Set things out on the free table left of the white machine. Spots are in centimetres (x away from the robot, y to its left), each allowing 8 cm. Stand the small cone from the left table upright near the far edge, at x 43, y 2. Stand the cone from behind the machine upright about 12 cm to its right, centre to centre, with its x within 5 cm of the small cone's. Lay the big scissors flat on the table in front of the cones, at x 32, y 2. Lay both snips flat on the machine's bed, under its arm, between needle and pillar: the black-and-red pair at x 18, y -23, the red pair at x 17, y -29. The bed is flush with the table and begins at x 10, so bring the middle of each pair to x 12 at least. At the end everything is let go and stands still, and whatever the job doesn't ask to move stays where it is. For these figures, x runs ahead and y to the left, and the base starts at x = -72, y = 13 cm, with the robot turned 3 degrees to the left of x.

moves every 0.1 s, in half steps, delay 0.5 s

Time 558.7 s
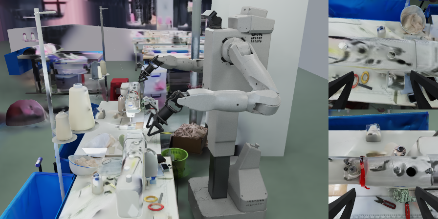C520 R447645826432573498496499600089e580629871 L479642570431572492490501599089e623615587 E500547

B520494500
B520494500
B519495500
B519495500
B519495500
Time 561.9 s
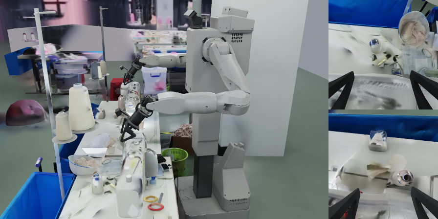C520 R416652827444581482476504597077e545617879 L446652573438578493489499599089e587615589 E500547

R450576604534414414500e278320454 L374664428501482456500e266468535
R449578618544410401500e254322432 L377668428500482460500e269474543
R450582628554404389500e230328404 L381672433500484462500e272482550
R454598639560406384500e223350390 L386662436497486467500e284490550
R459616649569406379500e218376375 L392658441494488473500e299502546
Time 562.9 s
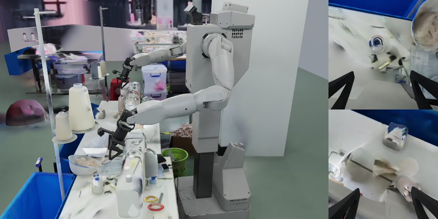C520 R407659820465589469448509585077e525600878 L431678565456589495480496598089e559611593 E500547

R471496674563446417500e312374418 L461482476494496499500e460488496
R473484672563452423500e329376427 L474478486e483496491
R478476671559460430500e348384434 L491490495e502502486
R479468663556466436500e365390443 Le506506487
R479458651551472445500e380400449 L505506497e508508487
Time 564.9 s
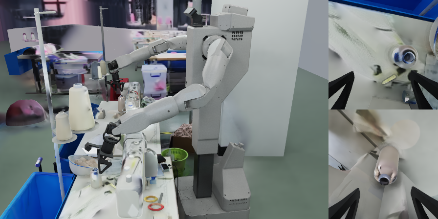C520 R404672840518598496428516567077e495585865 L421688562463592491478501598089e541610598 E500547

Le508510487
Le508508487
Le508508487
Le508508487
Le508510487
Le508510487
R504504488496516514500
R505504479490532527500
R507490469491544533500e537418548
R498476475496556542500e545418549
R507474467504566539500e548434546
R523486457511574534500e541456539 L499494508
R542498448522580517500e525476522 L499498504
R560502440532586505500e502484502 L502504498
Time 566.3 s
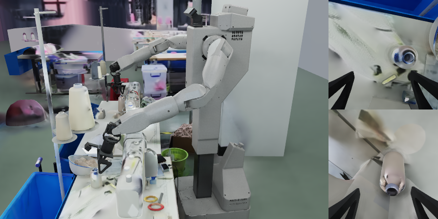C520 R405676835509599491432513572077e497581867 L421688561462592491477501597089e541610598 E500547

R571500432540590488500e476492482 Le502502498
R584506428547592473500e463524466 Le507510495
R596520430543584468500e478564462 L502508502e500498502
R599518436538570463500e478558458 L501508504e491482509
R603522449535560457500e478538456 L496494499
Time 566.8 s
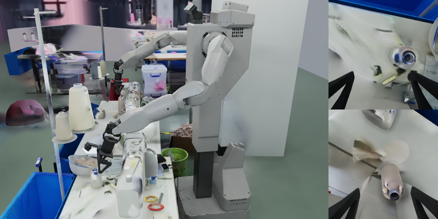C520 R402671831487599492452500588077e500573871 L421688561462592490477501597089e540607599 E500547

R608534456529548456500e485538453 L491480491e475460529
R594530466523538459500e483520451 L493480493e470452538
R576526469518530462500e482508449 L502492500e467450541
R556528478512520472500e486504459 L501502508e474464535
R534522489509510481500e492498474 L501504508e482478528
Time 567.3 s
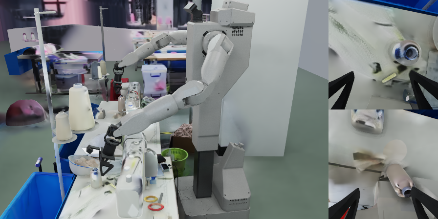C520 R403670824486599506481491598077e498574868 L422692563464593491478501598089e539605601 E500547

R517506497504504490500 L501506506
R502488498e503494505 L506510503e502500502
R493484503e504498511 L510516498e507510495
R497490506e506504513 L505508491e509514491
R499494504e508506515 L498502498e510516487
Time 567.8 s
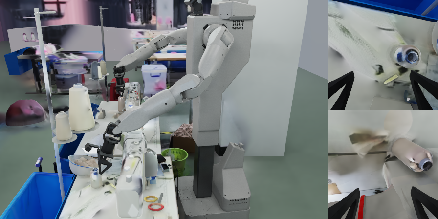C520 R415675819507598517496483598077e496576861 L420687561462592490478501597089e535599605 E500547

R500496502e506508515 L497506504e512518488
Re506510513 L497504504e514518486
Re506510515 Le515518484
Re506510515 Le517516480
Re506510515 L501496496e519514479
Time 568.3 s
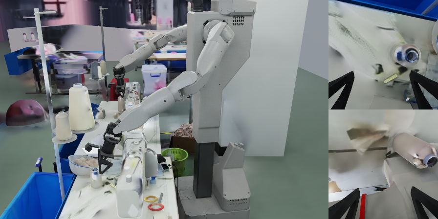C520 R415674818508598518497483598077e495575859 L422689561463592490477501597089e533596608 E500547

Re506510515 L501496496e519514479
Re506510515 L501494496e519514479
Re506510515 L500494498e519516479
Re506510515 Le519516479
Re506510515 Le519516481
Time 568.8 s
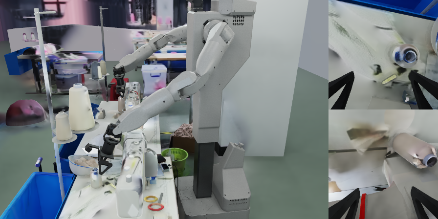C520 R415674818508598518497483598077e495575859 L422690562463593491478501598089e532596609 E500547

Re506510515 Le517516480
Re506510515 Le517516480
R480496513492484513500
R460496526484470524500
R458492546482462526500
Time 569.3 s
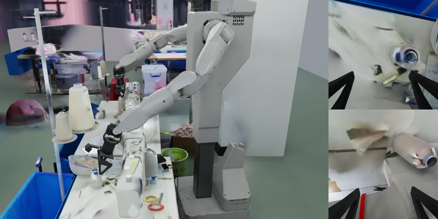C520 R415674819508598518497483598077e495574860 L421690561463592491478501597089e532596609 E500547

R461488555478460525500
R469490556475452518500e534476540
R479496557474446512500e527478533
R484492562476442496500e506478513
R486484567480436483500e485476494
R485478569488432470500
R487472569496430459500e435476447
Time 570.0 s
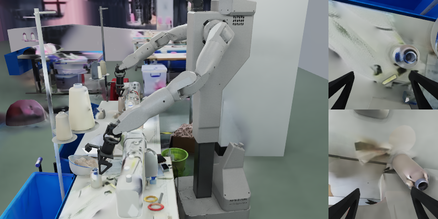C520 R407674823489599502473495596077e498571864 L421689562463592491478501597089e532596609 E500547

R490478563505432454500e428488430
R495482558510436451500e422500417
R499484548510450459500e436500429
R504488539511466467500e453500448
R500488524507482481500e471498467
